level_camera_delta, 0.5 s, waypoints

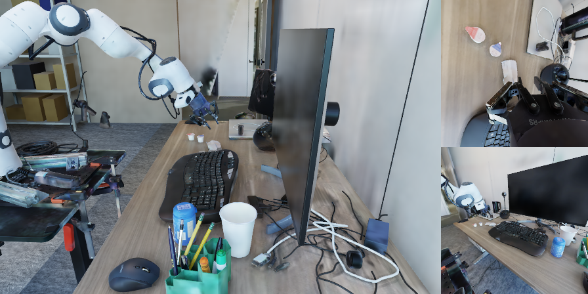R -34 400 1299, 51 83 23, 83 -54 11, 40. Camera 513, 0 36 93, 100 0 0

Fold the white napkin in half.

done
